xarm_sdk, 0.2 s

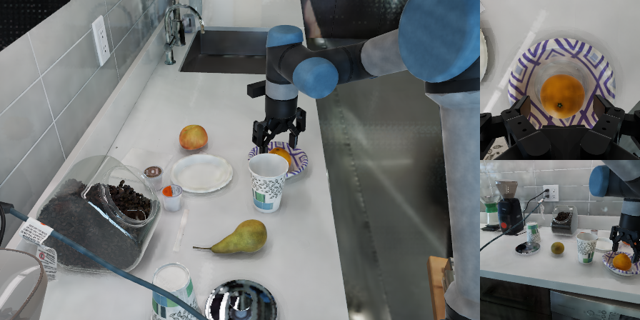R 491 -405 60, -1 0 -100, -70 -72 0, 78. Camera 357 480 666, 21 -79 -58, -97 -26 0
arm.set_servo_cartesian([490.6, -404.8, 60.3, 179.9, 0.5, -44.1])
arm.set_gripper_position(780)

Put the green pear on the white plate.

arm.set_servo_cartesian([514.7, -378.2, 102.0, 179.9, 0.4, -36.8])
arm.set_gripper_position(778)
